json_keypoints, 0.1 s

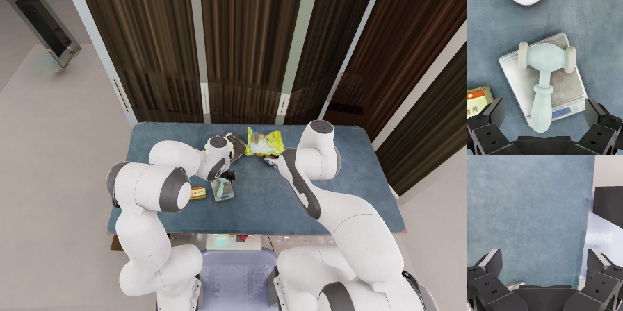R 334 -246 318, 1 1 -100, -100 -1 -1, 85. L 452 66 96, 1 -1 -100, -13 -99 1, 80. Camera -168 40 1224, 57 -3 -82, -3 -100 1
{"right": {"points": [333.1, -247.5, 438.0, 386.8, -245.7, 318.5, 281.9, -246.2, 317.4]}, "left": {"points": [450.9, 66.8, 216.0, 445.6, 16.2, 96.4, 458.4, 115.0, 95.6]}}

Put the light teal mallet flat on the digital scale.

{"left": {"points": [444.6, 70.7, 274.7, 436.7, 18.9, 154.7, 452.7, 122.3, 154.6]}}
